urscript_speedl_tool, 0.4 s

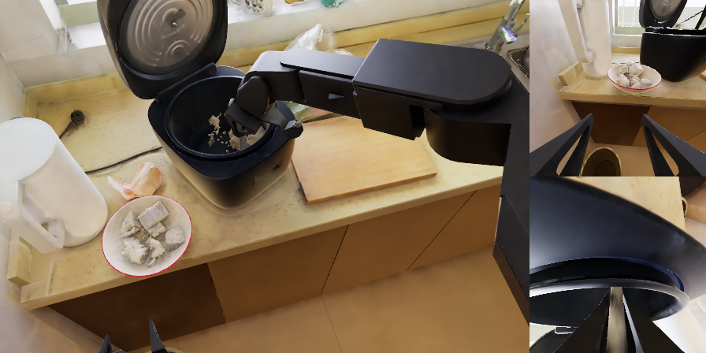R -52 596 519, -33 94 11, -41 -3 -91, 16. L -227 683 138, -33 24 91, 94 0 34, 70. Camera 773, 0 83 56, 100 0 0

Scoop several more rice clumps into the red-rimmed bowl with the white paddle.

speedl(in_tool([-0.024, 0.006, 0.009, -0.06, 0.00, -0.19]), a=5) # right
rq_move(255) # right
speedl(in_tool([0.000, 0.000, 0.000, 0.00, 0.00, 0.00]), a=5) # left
rq_move(75) # left
